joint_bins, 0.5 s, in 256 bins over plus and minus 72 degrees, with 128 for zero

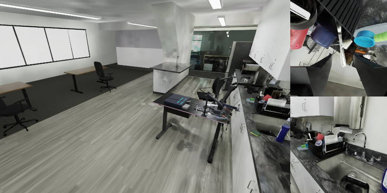R joints 47 119 109 -27 23 166, 444 382 369, 79 28 -54, -54 73 -41, 43. Camera -90 -2142 1143, -45 80 -40, 87 49 0

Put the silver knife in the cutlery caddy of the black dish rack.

130 119 120 128 128 127 126
